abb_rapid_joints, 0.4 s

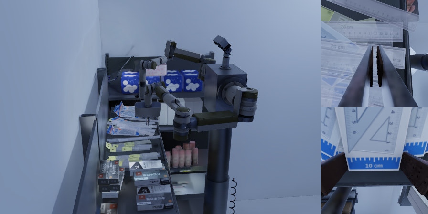R joints 8 47 -104 -84 -94 -119, 465 -305 35, 1 -2 -100, 0 -100 2, 80. L joints -4 73 -93 -101 61 16, 454 -28 33, 1 -50 -86, -100 1 -1, 5. Camera 566 1774 793, -10 -93 -34, -99 11 0
T_ROB_R: MoveAbsJ [8.1,47.5,-103.7,-83.8,-94.3,-118.9], vmax, fine, tool0;
T_ROB_R: g_MoveTo 80.4;
T_ROB_L: MoveAbsJ [-3.8,73.1,-93.3,-101.0,61.5,15.8], vmax, fine, tool0;
T_ROB_L: g_MoveTo 4.8;

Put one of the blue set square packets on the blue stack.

T_ROB_R: MoveAbsJ [7.5,47.2,-104.1,-84.5,-93.8,-118.9], vmax, fine, tool0;
T_ROB_R: g_MoveTo 74.3;
T_ROB_L: g_MoveTo 3.3;
